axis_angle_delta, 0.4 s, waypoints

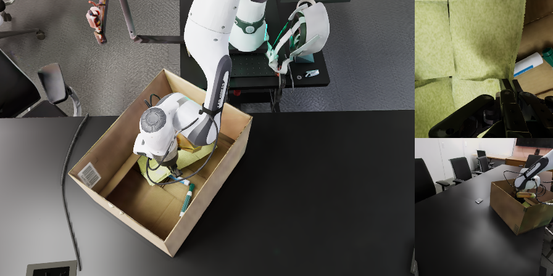R 574 -291 76, 1 4 -100, 82 57 3, 6. Camera 1000 -174 1149, -46 0 -89, 2 100 -1

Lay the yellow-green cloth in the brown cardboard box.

position: 0.0 0.3 0.8; rotation: 0.90 -0.21 -0.39 0.3; gripper: 0.0
